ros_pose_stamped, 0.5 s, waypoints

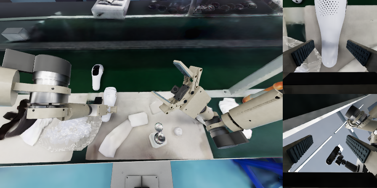R 512 -52 351, 12 72 68, -65 58 -49, 76. L 540 179 47, 33 -1 -94, -2 -100 1, 75. Base. Head 0 63. Camera 383 0 527, 45 0 -89, 0 -100 0
right_pose: {position: {x: 0.5123, y: -0.0525, z: 0.3513}, orientation: {x: -0.349, y: 0.191, z: 0.299, w: 0.867}}
right_gripper: {position: 0.0756}
left_pose: {position: {x: 0.5399, y: 0.1794, z: 0.0468}, orientation: {x: 0.986, y: -0.007, z: 0.168, w: 0.006}}
left_gripper: {position: 0.0746}
base: {forward: 0.0000, left: 0.0000, turn_left: 0.000}
head: {pan: -0.001, tilt: 1.099}

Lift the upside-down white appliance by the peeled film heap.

right_pose: {position: {x: 0.5123, y: -0.0525, z: 0.3512}, orientation: {x: -0.349, y: 0.192, z: 0.299, w: 0.867}}
left_pose: {position: {x: 0.5481, y: 0.1807, z: 0.0255}, orientation: {x: 0.986, y: -0.007, z: 0.167, w: 0.006}}
left_gripper: {position: 0.0717}
head: {pan: -0.001, tilt: 1.096}
